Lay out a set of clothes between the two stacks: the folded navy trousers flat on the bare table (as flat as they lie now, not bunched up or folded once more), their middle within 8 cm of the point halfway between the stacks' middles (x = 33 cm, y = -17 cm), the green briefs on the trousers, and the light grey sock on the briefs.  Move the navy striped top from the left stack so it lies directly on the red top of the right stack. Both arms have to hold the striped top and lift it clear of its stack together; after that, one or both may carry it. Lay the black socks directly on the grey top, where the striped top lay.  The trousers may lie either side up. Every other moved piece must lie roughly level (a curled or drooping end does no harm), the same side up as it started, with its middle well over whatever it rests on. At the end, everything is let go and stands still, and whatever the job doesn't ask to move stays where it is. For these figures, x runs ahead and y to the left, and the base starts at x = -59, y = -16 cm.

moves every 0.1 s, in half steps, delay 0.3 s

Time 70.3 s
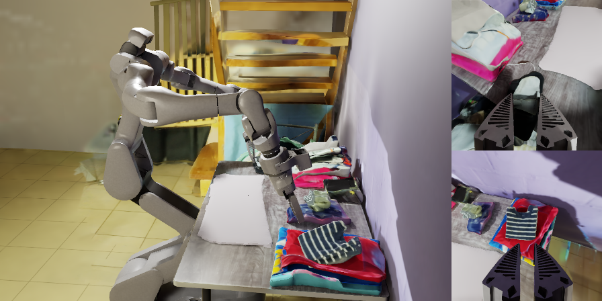C519 R557665579537591516520509402036e450587579 L545706806526583451407507463069e449595829 E500530

L487426493
L480432466496498502490e451482512
L475436443492496501490e439502511
L472452433490494499490
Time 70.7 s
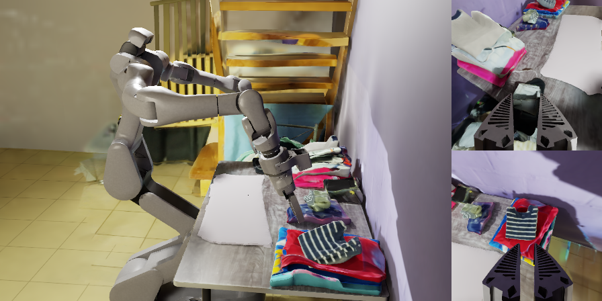C519 R557665579537591516520509402036e450587579 L547692806528582451408509463069e445589831 E500530

L474464435490494501490
L483484462494496501490
L494496487
hold
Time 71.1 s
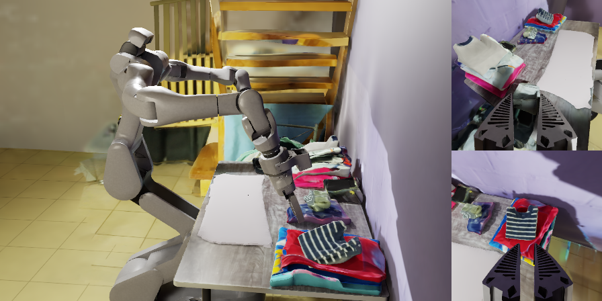C519 R557665579537591516520509402036e450587579 L545677795531579448409509460069e436587833 E500530

hold
hold
hold
hold
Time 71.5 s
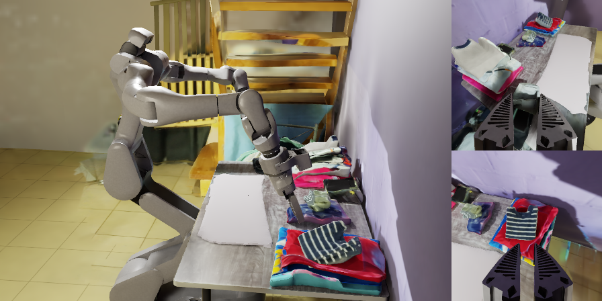C519 R557665579537591516520509402036e450587579 L543676792531578446409508459069e433588833 E500530

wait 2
L507496471
L513492442498498500490
L508496451
L512494450
L515492438498500498490
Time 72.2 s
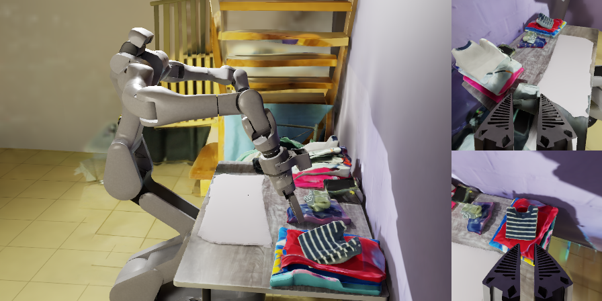C519 R557665579537591516520509402036e450587579 L545675788532578446410508458069e434588833 E500530

L517488427
L511494454
L513492456500498498490e510514497
L515492440e516522496
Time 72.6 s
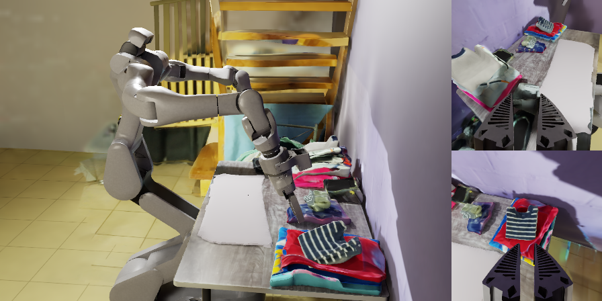C519 R557665579537591516520509402036e450587579 L547674777533577445410507457069e436588833 E500530

L522484429498498496490
L519484455
L517488456
L517490440498498500490
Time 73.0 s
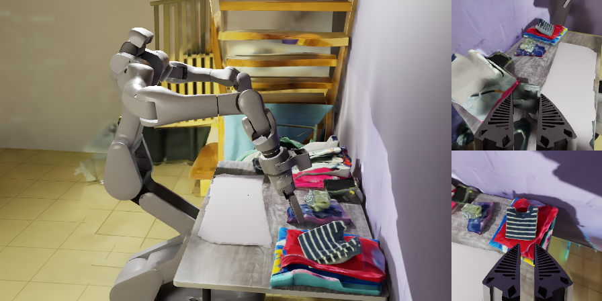C519 R557665579537591516520509402036e450587579 L549674765533577445411507455069e439589832 E500530

L522482431e533528490
L519482459e517536492
L525474453497498494490
L521486439
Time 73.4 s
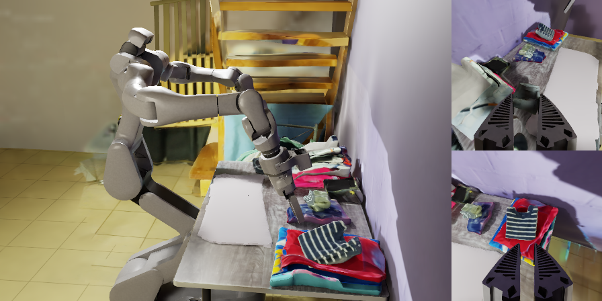C519 R557665579537591516520509402036e450587579 L551673754534576445411506454069e444590831 E500530

L521484427498498496490
L523476457e525524489
L523480455
L523490439498500498490
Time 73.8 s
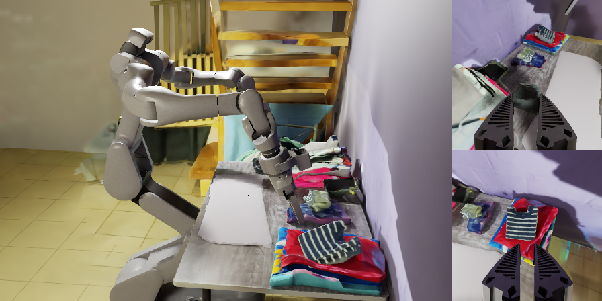C519 R557665579537591516520509402036e450587579 L554672743535576445412506453069e450596829 E500530

L534478429498498496490
L527478454
L529478454
L529490442498498498490
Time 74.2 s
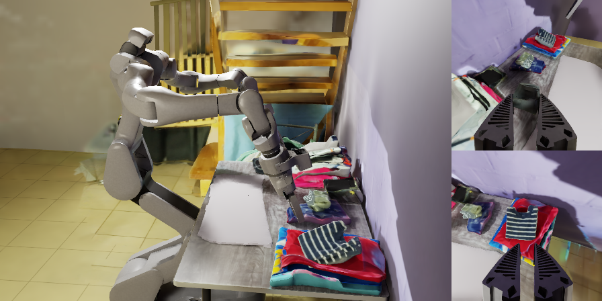C519 R557665579537591516520509402036e450587579 L557671732536575444412507452069e457601826 E500530

L538482433
L529486458
L531484458
L536494447500496500490
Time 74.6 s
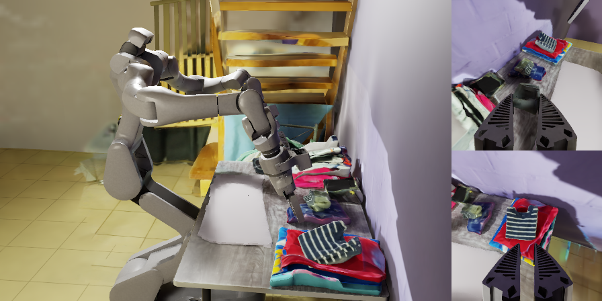C519 R557665579537591516520509402036e450587579 L561670721537574444413507451069e466606820 E500530

L542488434
L533486458e537496475
L533486460498498498490e536490478
L545492452
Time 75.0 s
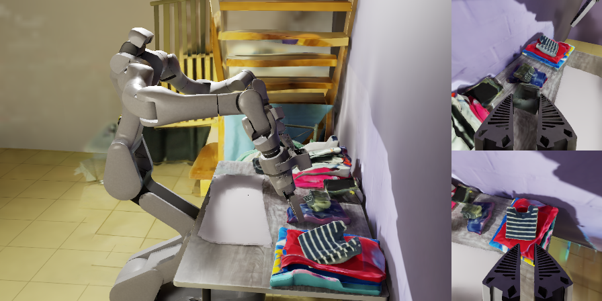C519 R557665579537591516520509402036e450587579 L566669711537574444414506450069e475610813 E500530

L547490438
L534488462
L534488462498498498490
L540498451
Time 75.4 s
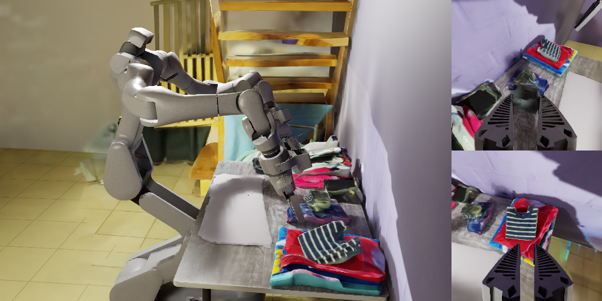C519 R557665579537591516520509402036e450587579 L573669701538574444414506449069e484610806 E500530

L545496438500496500490e550484448
L533492460e535478470
L538486461
L544492450
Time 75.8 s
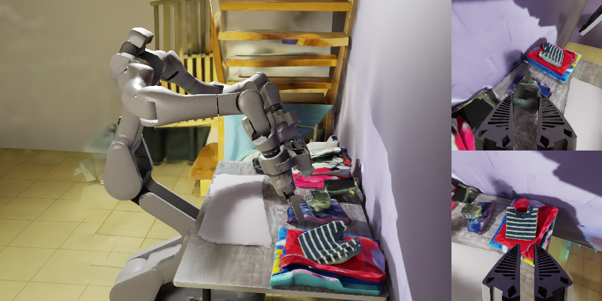C519 R557665579537591516520509402036e450587579 L579669692538573444415505448069e491610798 E500530

L549490438498498500490
L533488458
L531490456
L540496449
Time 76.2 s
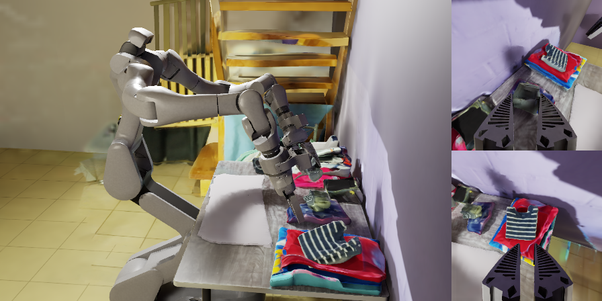C519 R557665579537591516520509402036e450587579 L586668683539574445415505447069e498606789 E500530

L545492436498498498490
L529490456
L527508458e519474459
L537526455e522470445
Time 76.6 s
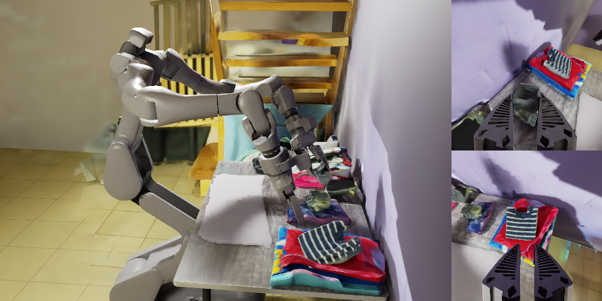C519 R557665579537591516520509402036e450587579 L593668674539574445416504446069e503603780 E500530

L536512465500498500490
L513522492
L495542513
L484554532
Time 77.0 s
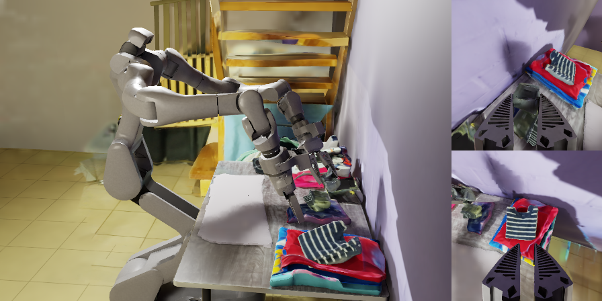C519 R557665579537591516520509402036e450587579 L599671665540573445417504445069e507600771 E500530

L480546539
L489528529
L493520525
L493518525
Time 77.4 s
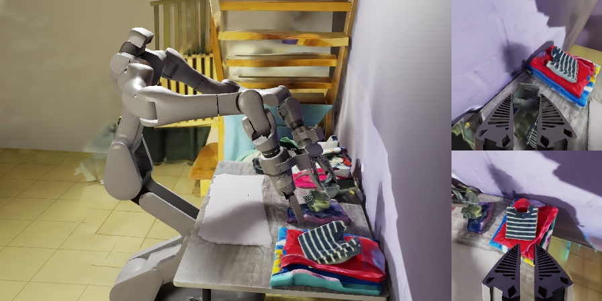C519 R557665579537591516520509402036e450587579 L597678667539573445417503445069e506603772 E500530

L491520525
L494514517
L494510515
L495506513
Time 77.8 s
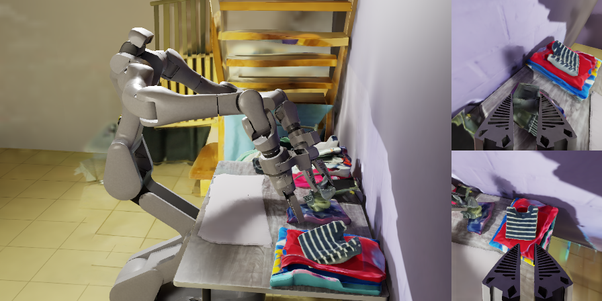C519 R557665579537591516520509402036e450587579 L595683673540574445417504445069e503606777 E500530

L497506512
L497506510
L497504508
L497506508
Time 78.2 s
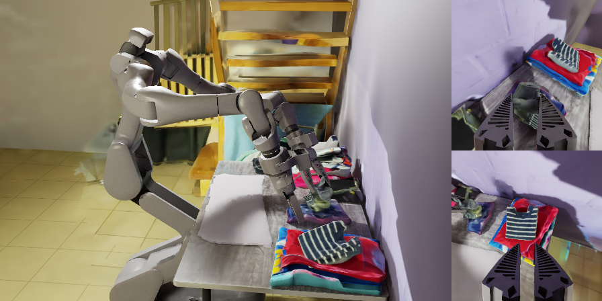C519 R557665579537591516520509402036e450587579 L594685676539574445417504445069e502607779 E500530

L497508510
L497506508
L499504506500500500533
L498504504500500500533
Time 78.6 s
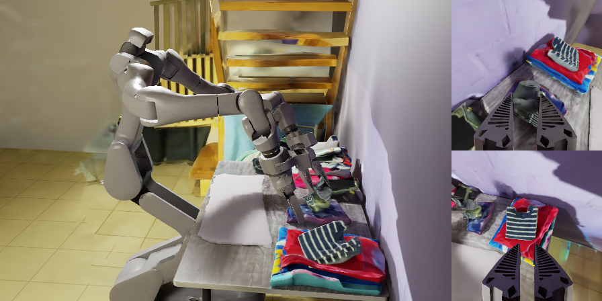C519 R557665579537591516520509402036e450587579 L593686677540573445417504445069e501608781 E500530

L500504502500500500528
L500500500500500500505
hold
hold
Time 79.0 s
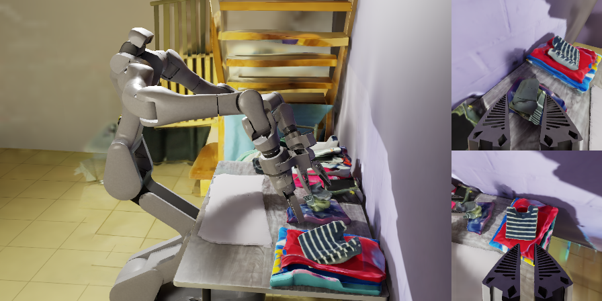C519 R557665579537591516520509402036e450587579 L593687678540573445417504445097e500609782 E500530

hold
hold
hold
hold
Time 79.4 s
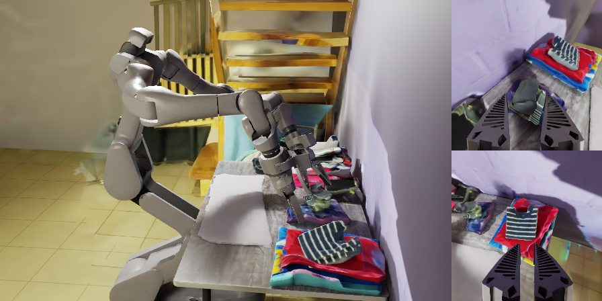C519 R557665579537591516520509402036e450587579 L593687678540573445417504445099e500608783 E500530

hold
L495468507
L492436513
L482424534498494496500
L470428550498488496500
L453476560498482498500
L449510561496478498500
L441532560494478501500
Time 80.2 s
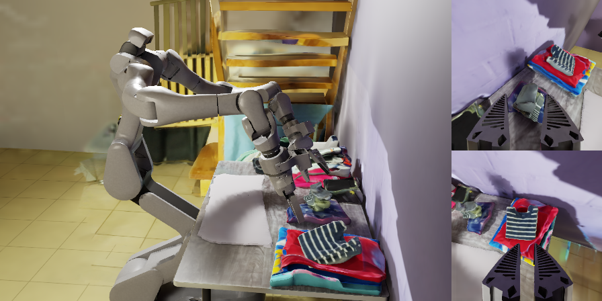C519 R557665579537591516520509402036e450587579 L591673682543571444419504442099e497609788 E500530

L458530533496488502500e452530534
L458528533496488500500e452522534
L466510556495478495500
L451520560494476497500
